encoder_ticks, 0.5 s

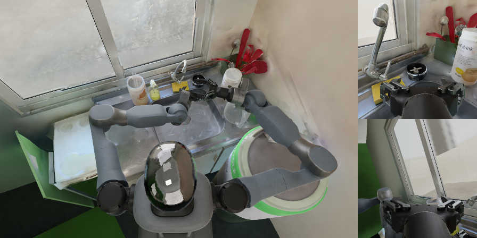R joints -139 -17 108 102 106 -7 -45, 493 -92 333, 26 96 3, 92 -24 -30, 103. L joints 152 72 -108 -95 -107 3 -52, 649 -130 97, 82 -36 -44, -40 -92 0, 103. Camera -103 -16 1119, 47 -1 -88, -2 -100 1
464,1853,3277,3208,3252,1964,1531,103,3773,2862,824,965,826,2080,1455,103

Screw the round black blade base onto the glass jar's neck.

455,1800,3277,3160,3267,1962,1500,103,3786,2931,818,1042,817,2073,1432,103
